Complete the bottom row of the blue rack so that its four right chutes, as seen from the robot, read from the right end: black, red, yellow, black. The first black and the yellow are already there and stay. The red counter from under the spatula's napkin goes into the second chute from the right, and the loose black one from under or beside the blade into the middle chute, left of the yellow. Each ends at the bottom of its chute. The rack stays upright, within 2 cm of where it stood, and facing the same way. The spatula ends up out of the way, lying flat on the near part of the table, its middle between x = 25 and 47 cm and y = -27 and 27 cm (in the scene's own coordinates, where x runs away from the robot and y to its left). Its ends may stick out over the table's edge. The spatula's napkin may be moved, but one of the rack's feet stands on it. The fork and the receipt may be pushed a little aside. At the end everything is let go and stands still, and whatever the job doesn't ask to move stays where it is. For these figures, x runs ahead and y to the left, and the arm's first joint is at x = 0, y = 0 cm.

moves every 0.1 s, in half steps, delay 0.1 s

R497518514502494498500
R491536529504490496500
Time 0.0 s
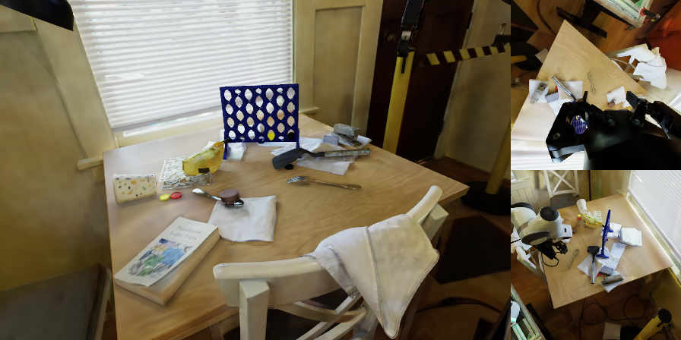C529 R575531420479596483456475414088e665441343

R487558547507484495500
R481574562509478495500
R481578568511476493500
R480578574511476493500
R476574578511474491500
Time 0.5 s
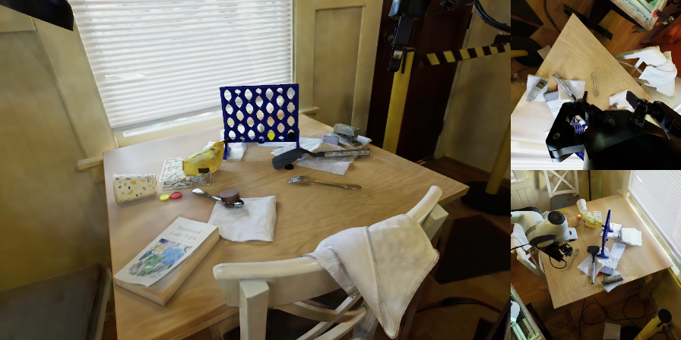C529 R573544427483597484464479409088e658440350

R474572580513474491500
R473574582513474491500
R473576582513474493500
R473576582513474493500
R473576584513472491500
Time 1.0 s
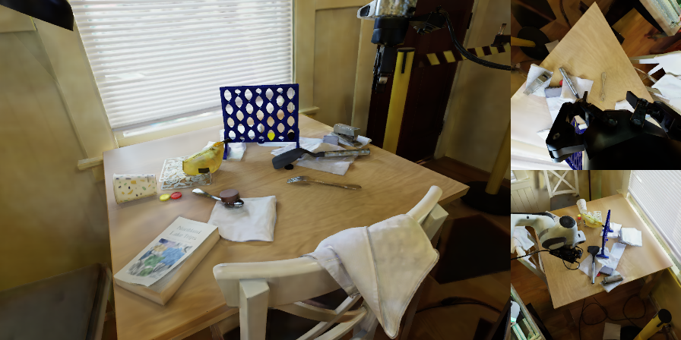C529 R570556437488598488475485404088e646441359

R473574582511472491500
R471574581511472491500
R473576584513474491500
R473576586513474493500
R473578584513474493500
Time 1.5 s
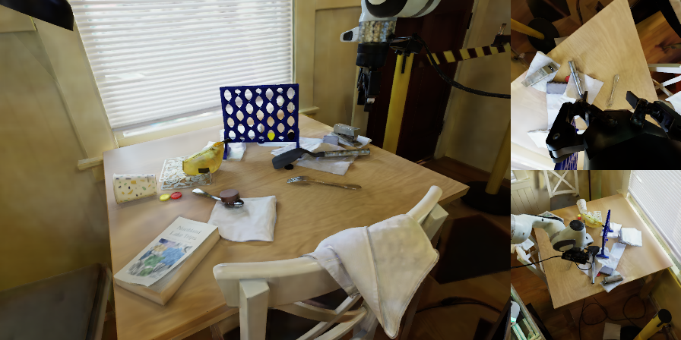C529 R567572449494600492490491401088e631445371

R473576586513474493500
R473576584513474493500
R475570582511478493500
R480562576509482495500
R483552569508486497500
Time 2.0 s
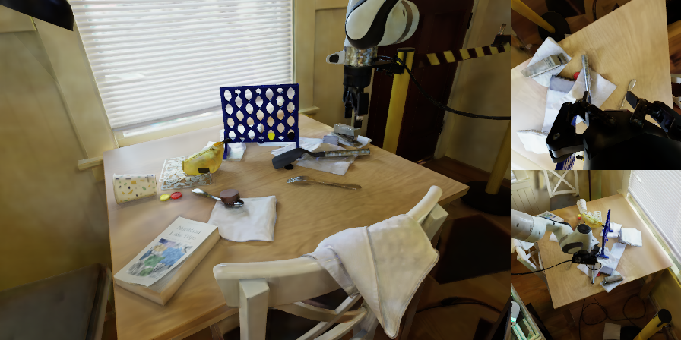C529 R563586459499600497503497400088e619452380

R484540561506488497500
R485532551506490499500
R484520541504492500500
R484516535504494500500
R487512531
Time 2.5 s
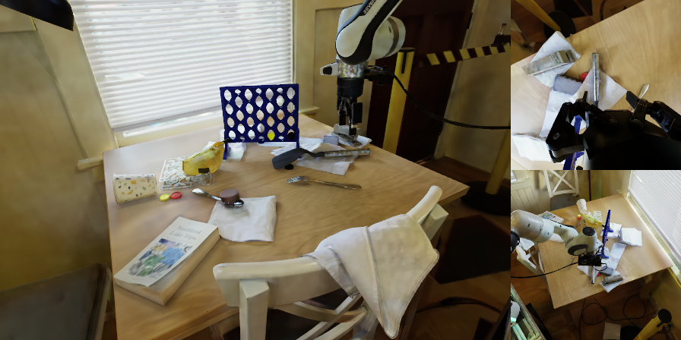C529 R562592465501600498507498400088e614458384

R487512531
R487514529
R487512527
R487512525
R488510523
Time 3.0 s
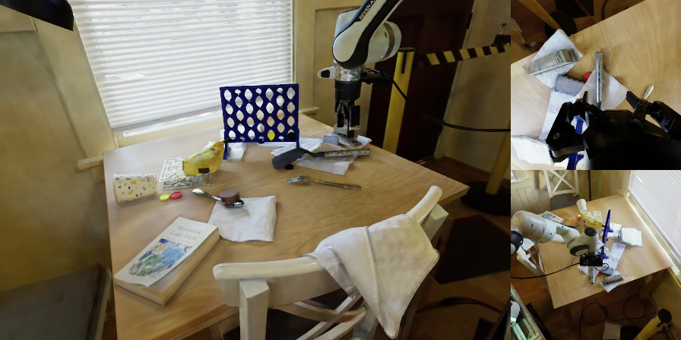C529 R562595467502600499508498400088e612460386

R488506521
R488504519
R488500517
R490498517
R490498515
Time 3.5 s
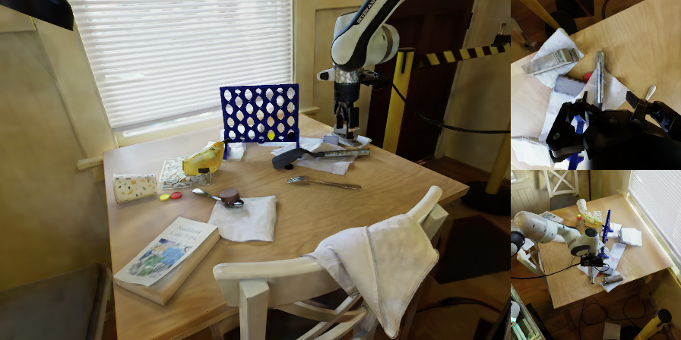C529 R561596468502600499508499400088e611461387

R490498515
R491500513
R493500509
R496502504
hold
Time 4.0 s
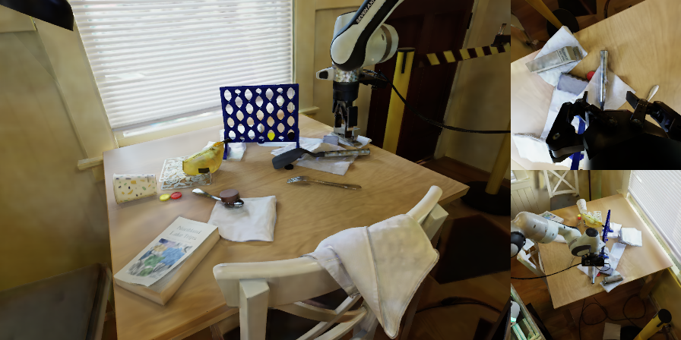C529 R560596470501600500509500400088e611461388

hold
hold
hold
hold
hold
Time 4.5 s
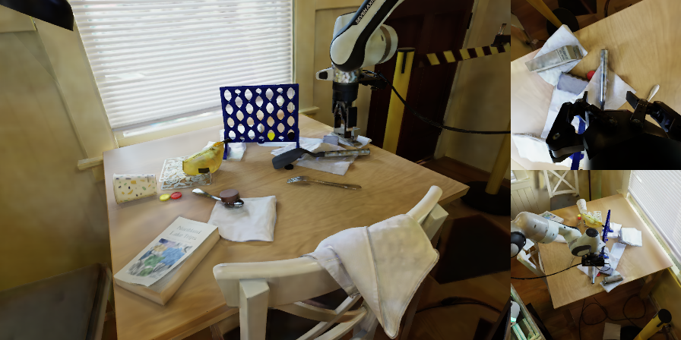C529 R560596470500600500509500400088e611462388

R496508500500500500481
R492520499500500500481
R486536499500500500467
R480548498500500500478
R478556500500500500477
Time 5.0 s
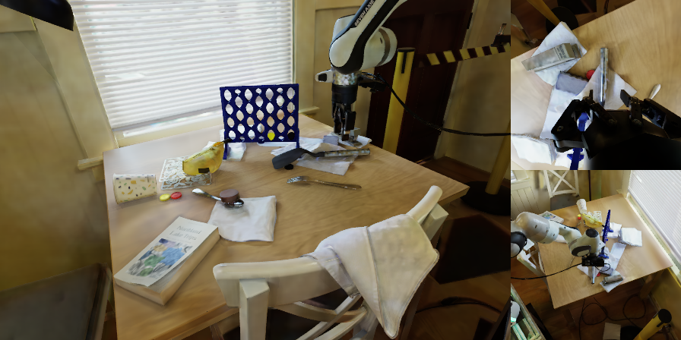C529 R559599469500600500509500400056e610463389

R478558502500500500487
R481558504500500500491
R487552505
R493538505
R495532506
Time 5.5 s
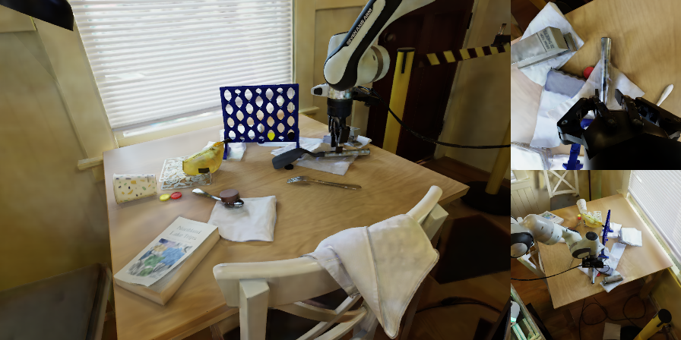C529 R556609469500600499509499400044e606468392

R497526506
R497522506
R498518504
R498518504
R498516502
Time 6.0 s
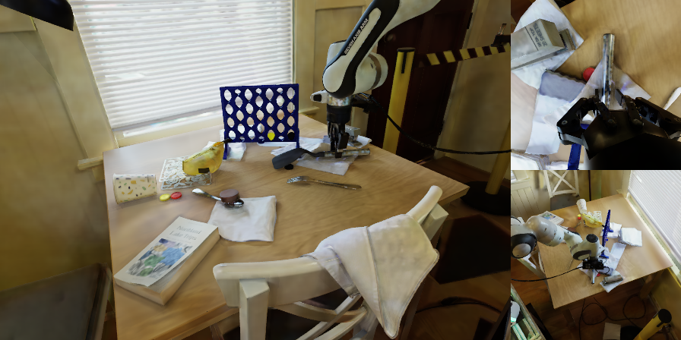C529 R556613469500600499509499400044e604471394

R498512502
R498508502
R498504502500500500483
R498502502500500500483
R498504502500500500486
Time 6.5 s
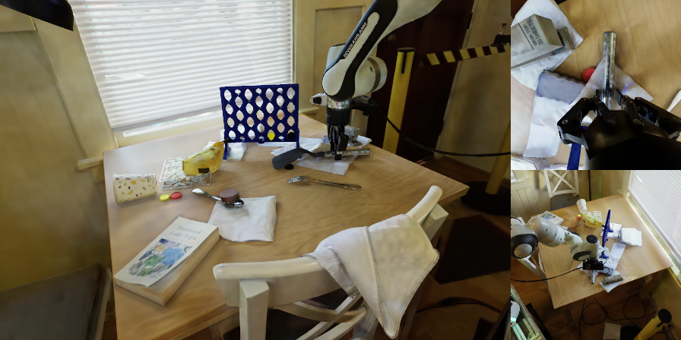C529 R556615469500600500509500400031e604472395

R498508502
R500508500
R500508500
R500508500
R500508500
R500508500500500500493
R500510500500500500493
R500508500500500500473
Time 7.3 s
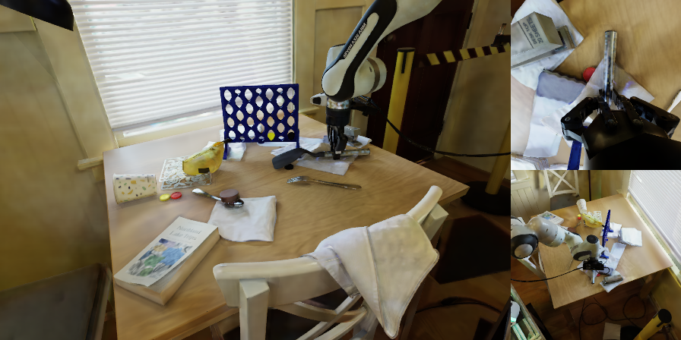C529 R555615469500600500509500400022e604472395

R502510498500500500478
R502510498500500500480
R502510498500500500480
R502510498500500498480
R502510498
R502510498
R502510498
R502510498
R502510498
R502510498
R502510498
R502510498
R502510498
R502510498
R502510498
R502510498
R502496498
R502482498
R506458483
R510436465
R517428437500496498490
R526426408
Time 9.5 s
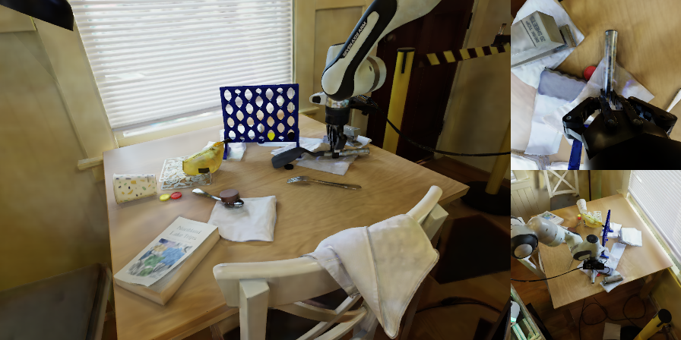C529 R555614469499600500509500400020e604471394

R536428387500494498490
R536442407
R542454406502492496490
R544464402502488496490
R547470392502486496490
